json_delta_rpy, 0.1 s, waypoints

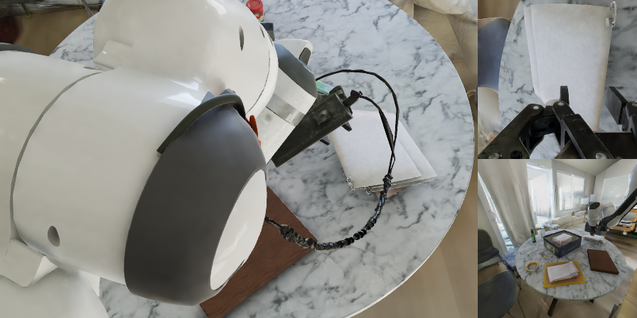R 529 -277 138, 16 -57 -81, -22 78 -59, 45. Camera -10 -192 869, 55 10 -83, 5 -99 -9

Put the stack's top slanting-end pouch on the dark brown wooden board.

{"arm": {"position": {"x": 0.2, "y": 0.1, "z": -3.3}, "rotation": {"roll": 0.3, "pitch": 0.0, "yaw": -0.3}}}
